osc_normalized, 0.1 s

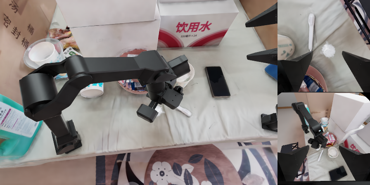R 107 -106 386, 28 73 -62, 94 -34 1, 86. L 99 52 65, -12 -17 -98, -80 60 -1, 80. Camera -101 148 619, 43 -4 -90, -9 -100 0

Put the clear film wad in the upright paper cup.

[0.000, 0.000, 0.000, 0.000, 0.000, 0.000, -1.00, 0.004, 0.008, -0.001, 0.004, 0.001, -0.021, -0.86]
